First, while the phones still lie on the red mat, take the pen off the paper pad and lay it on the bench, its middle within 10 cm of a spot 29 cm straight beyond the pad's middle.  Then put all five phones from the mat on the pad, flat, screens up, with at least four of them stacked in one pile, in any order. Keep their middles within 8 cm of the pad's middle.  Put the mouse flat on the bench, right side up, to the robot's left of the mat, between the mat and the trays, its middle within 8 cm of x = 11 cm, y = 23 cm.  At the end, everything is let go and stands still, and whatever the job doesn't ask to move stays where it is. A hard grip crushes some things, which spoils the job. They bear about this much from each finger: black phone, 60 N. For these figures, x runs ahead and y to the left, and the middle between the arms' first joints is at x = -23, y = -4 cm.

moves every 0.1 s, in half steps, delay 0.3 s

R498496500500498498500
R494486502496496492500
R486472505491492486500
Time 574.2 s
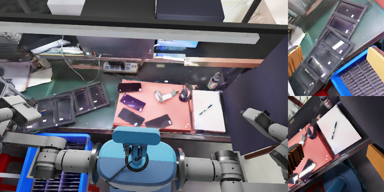C562 R619687324505581559576535445068 L377687336506582557575534443068

R478460507489488481500
R467454510485484477500
R455452513482482475500
R445454515480480473500
R437458516480478473500
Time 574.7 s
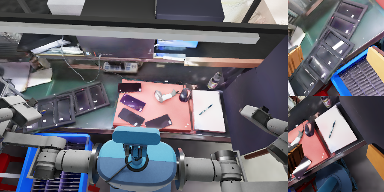C562 R614679325510584553585520451068 L377687336506582557575534443068

R431466514482480475500
R433474512483482477500
R441482512485484479500
R452490509489488485500
R470494506494494492500
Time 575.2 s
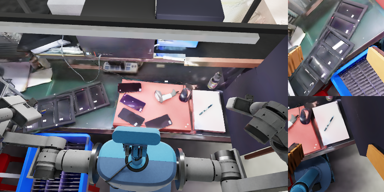C562 R598669328522589541594492466068 L377687336506582557575534443068

R488498505
hold
hold
hold
hold
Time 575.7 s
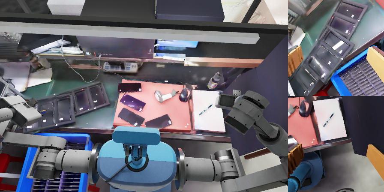C562 R592667329526589537595484472068 L377687336506582557575534443068

hold
R498504506
R499514522496502506500
R498526542493504512500
R498542562489508517500
R497560580485512521500
R499580592483514525500
R506598598482518527500
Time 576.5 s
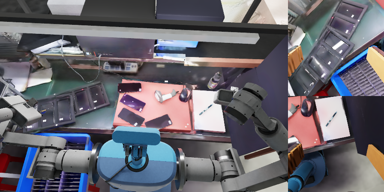C562 R591673337520593532595490470068 L377687336506582557575534443068

R512616597479524525500
R518636595479526523500
R523652587479528519500
R530664572477532517500
R537672558477532513500
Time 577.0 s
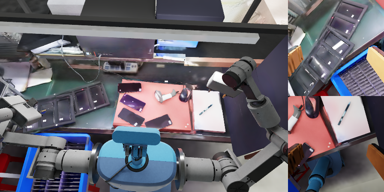C562 R592696360503599516590504456068 L377687336506582557575534443068

R542676540479530509500
R543672521480528505500
R544658505482526501500
R542640494484522499500
R535616488486518499500
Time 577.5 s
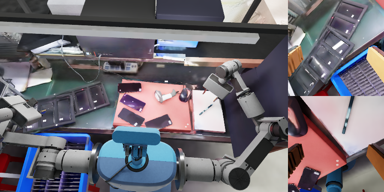C562 R602744377492600496571503430068 L377687336506582557575534443068

R527586486490512499500
R517550491494506500500
R508518498
R502504500
hold
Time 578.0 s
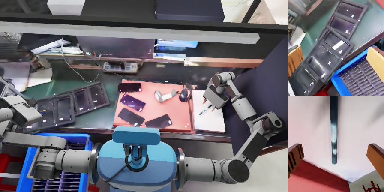C562 R610770375491599486561495421068 L377687336506582557575534443068

hold
hold
R498502500500500498460
R498504500500500498460
R498504502500500500481
R500504502500500500492
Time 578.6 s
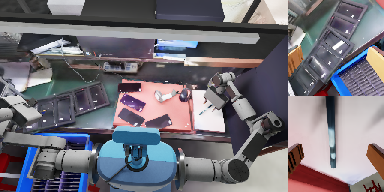C562 R611771375491599486561494421045 L377687336506582557575534443068

R500506502
R498506500
R498504500
R500504502
R500504502
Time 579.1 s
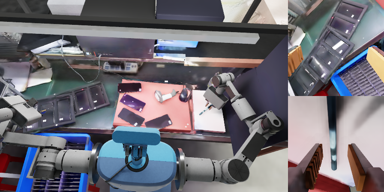C562 R610772375491599486561494421026 L377687336506582557575534443068

R500504500
R500506500
R500506500
R498504500
R498504500
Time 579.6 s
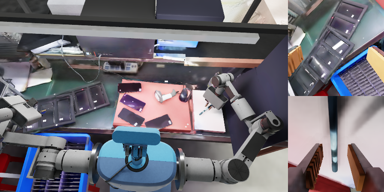C562 R610773375491599486561494421026 L377687336506582557575534443068

R500506500
R500506500
R500504500
R500504500
R500506500
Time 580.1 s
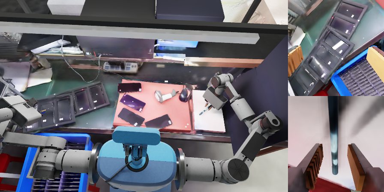C562 R610774375491599486561494421026 L377687336506582557575534443068

R500506500
hold
R500504500
R500504500
R500506500
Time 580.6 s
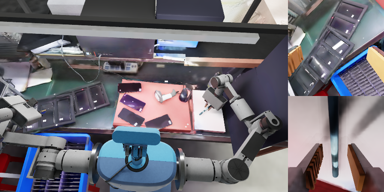C562 R610775375491599486560494421026 L377687336506582557575534443068

R500506500
R500504500
R500504500
R500504500
R500506500
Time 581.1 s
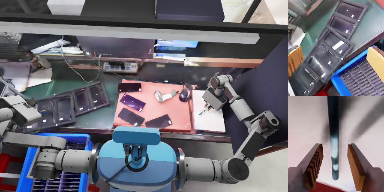C562 R610776375491599486560494421026 L377687336506582557575534443068

R500506500
R500504500
R500504502
R500506500
R500506500
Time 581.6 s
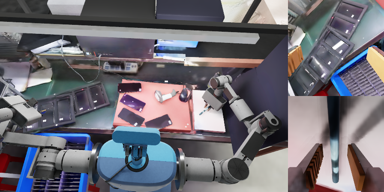C562 R610778375491599486560494421026 L377687336506582557575534443068

R500504500
hold
hold
hold
hold
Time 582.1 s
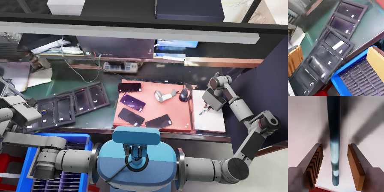C562 R610779376491599486561494421026 L377687336506582557575534443068

R500502500
R500504500
R500506500
R500506500
R500500500
hold
hold
R500498500
R500496498
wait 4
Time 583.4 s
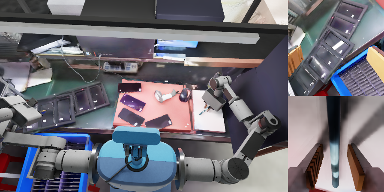C562 R610779375491599486561494421026 L377687336506582557575534443068

R500500500500500500475
R498502500500500500475
R500502500500500500492
R500500500500500500492
R500500500500500500492
hold
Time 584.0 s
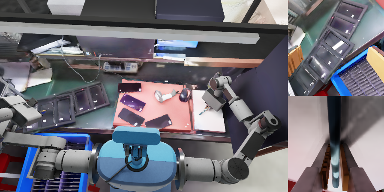C562 R610779375491599486561494421009 L377687336506582557575534443068

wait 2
R506468508504498494492
R515436513505496488492
R519456519507494484492
R519488521509492481492
R521500521509492481492
R515500513507496486492
R513496515507496488492
R513492521509494485492
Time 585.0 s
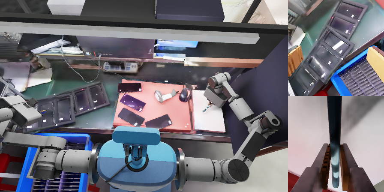C562 R615771380507600493564490424009 L377687336506582557575534443068

R515492523511494483492
R511494519509494485492
R509490519507494488492
R509488523509494485492
R509486523511492485492
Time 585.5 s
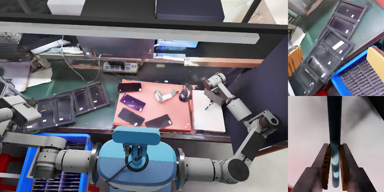C562 R619769385520598502566488426009 L377687336506582557575534443068

R507488522509492487492
R508478534515492481492
R507468546521488475492
R501462548523486475492
R497458550525486477492
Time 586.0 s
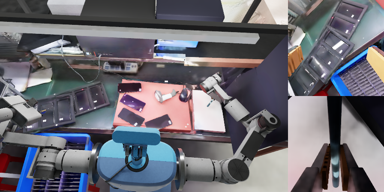C562 R621765392534593514569486429009 L377687336506582557575534443068

R489452549525484478492
R483448547525484478492
R477444545527484478492
R473440546527484480492
R466438542527484482492
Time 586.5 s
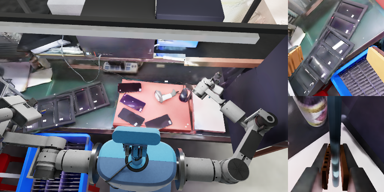C562 R620753405549578539575485435009 L377687336506582557575534443068

R462436540527482482492
R477462523515490489492
R494492504
hold
hold
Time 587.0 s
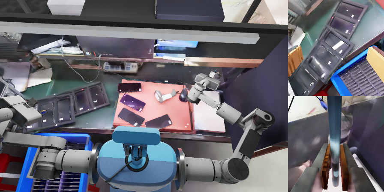C562 R612738415553559561581487443009 L377687336506582557575534443068

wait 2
R498506504500500504492
R495526514501504514492
R488552527502510528492
R480576537502516542492
R477590545505522552492
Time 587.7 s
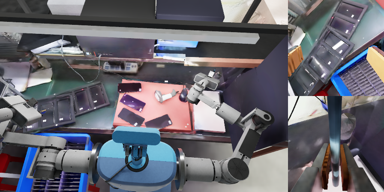C562 R612741416551561561580491441009 L377687336506582557575534443068

R473598550507530558492
R469598552508536564492
R469592554510540566492
R475582554514544565492
R481570553516546565492
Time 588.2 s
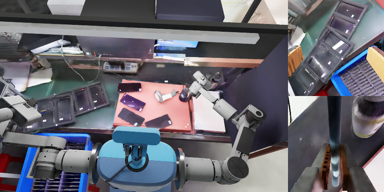C562 R606764428530578555558531424009 L377687336506582557575534443068

R491556551516544559492
R499542544515542551492
R504530538515536543492
R506520528512528531492
R505510516507516518492
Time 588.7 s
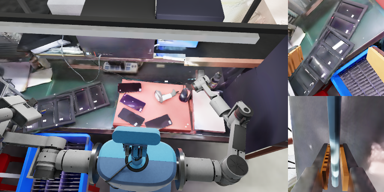C562 R602781442507580559496560420009 L377687336506582557575534443068

R502504506502504506492
hold
hold
hold
hold
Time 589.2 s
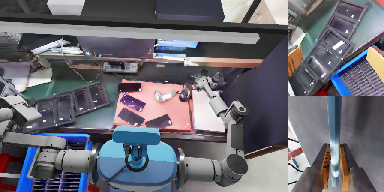C562 R604784446503577563476562425009 L377687336506582557575534443068

R500500500500500500516
R500500500500500500516
R500500500500500500506
hold
hold
hold
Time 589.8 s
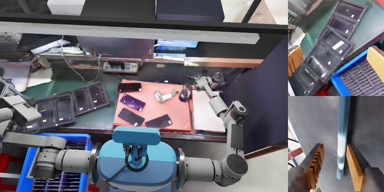C562 R604784446503577563476562425024 L377687336506582557575534443068

R497470484
R496440468
R502428466
R496428468
R499456482
R502488496
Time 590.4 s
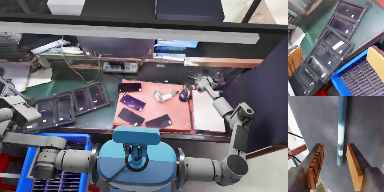C562 R602775441503578563476562425024 L377687336506582557575534443068

hold
hold
hold
R442484499500492502500
R301446484504468504500
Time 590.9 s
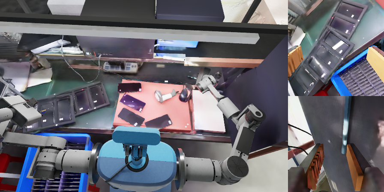C562 R602769439503577563476562425024 L377687336506582557575534443068

R160408440508442504500
R271438449504460502500
R279438415504460500500
R236428365508448498500
R288444374508454496500
R425480446504484498500
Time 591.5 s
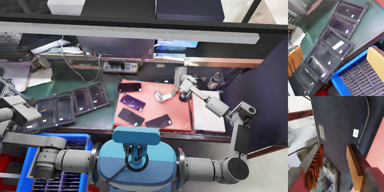C562 R543753426480575563501564423024 L377687336506582557575534443068

R485496489
hold
hold
hold
R491510485494500498500
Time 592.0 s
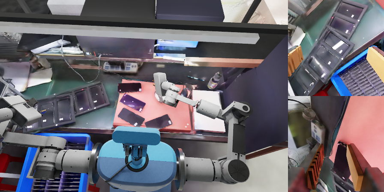C562 R516746410469573560517567428024 L377687336506582557575534443068

R464536438478498495500
R437566376461496490500
R423580320449494481500
R433580280444490473500
R454568264446486467500
R481548279452484463500
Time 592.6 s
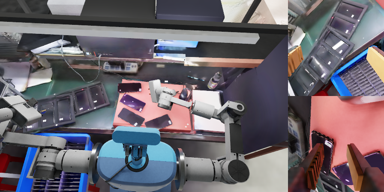C562 R505759386475589538523544413024 L377687336506582557575534443068

R499528322464486468500
R505512389479490479500
R504504458492496492500
R500500492
hold
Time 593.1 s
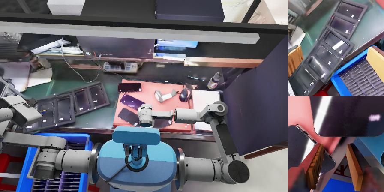C562 R501770337499600500539500408024 L377687336506582557575534443068

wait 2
R498512502
R498524502
R498522500
R498514498
R500508498
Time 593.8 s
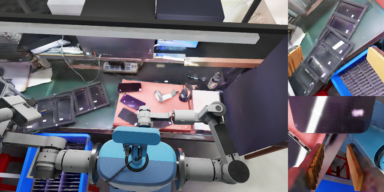C562 R501772336500600500539500408024 L377687336506582557575534443068

R510504505
R521502511
R527500512500502500500
R527500512
R525500515500502500500
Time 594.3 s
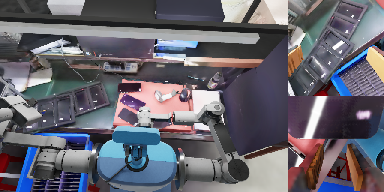C562 R502774337500600500538500408024 L377687336506582557575534443068

R525500515500504498500
R525500513
R525500513500502500500
R527500512500504500500
R527500512
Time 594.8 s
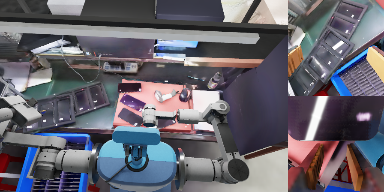C562 R509774341500600500536500407024 L377687336506582557575534443068

R525500515500504500500
R525502513
R527502512
R527500512500504500500
R527500512
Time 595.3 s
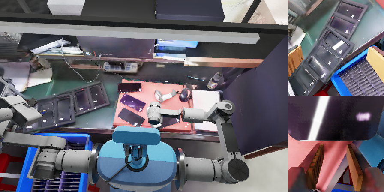C562 R516774344500600500533500406024 L377687336506582557575534443068

R525500513500504500500
R525500513
R527500510500504500500
R527500510
R527500512500504500500
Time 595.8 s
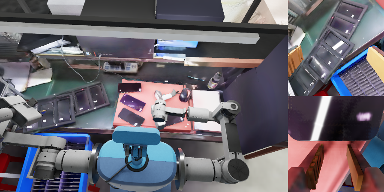C562 R522775347500600500531500405024 L377687336506582557575534443068

R527500512
R527500512500504500500
R527500510
R527500510500504500500
R527500510500506500500
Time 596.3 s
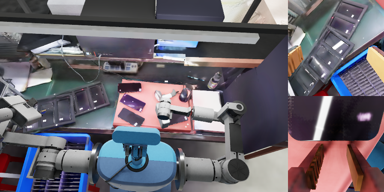C562 R529775350500600500527500404024 L377687336506582557575534443068

R527500510
R527500510500504500500
R527502510
R527502510500504500500
R527500510
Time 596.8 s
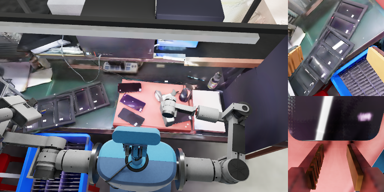C562 R536774352500600500524500403024 L377687336506582557575534443068

R527500510500504500500
R527500508500506500500
R527500508
R529500508502504498500
R529500508
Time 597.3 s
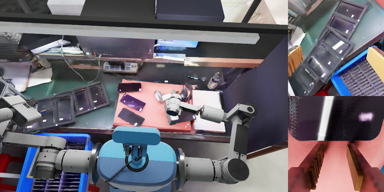C562 R543775355500600500520500402024 L377687336506582557575534443068

R527500508500504500500
R527500508500504498500
R529500508
R529500508500504496500
R527500508500504496500
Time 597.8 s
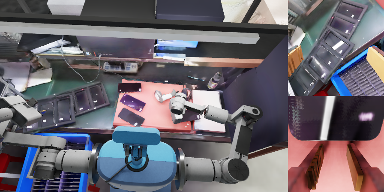C562 R550775357501600500517500401024 L377687336506582557575534443068

R526500506502502496500
R528500506502504496500
R528500506
R526500506500502496500
R528500506
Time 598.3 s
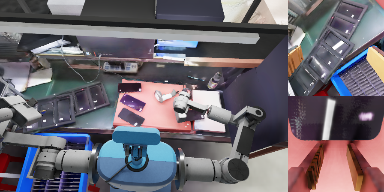C562 R557775359504600501514500401024 L377687336506582557575534443068

R528500506500502496500
R528500506500504496500
R526500504500504496500
R528500504
R528500506502502498500
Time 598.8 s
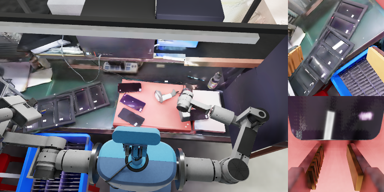C562 R564775361508600501512500401024 L377687336506582557575534443068

R528500506
R528502504500502498500
R528502504
R528500504500502498500
R528500504
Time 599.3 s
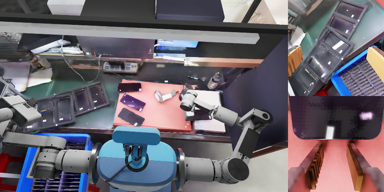C562 R571775362510600501509500400024 L377687336506582557575534443068

R528500502500502500500
R504468502
R480438503
R464428504
R458430504
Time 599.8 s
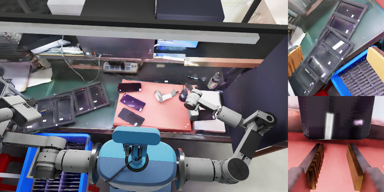C562 R577773362511599500508500400024 L377687336506582557575534443068

R474460502
R492488500
hold
hold
R484504507502502502500
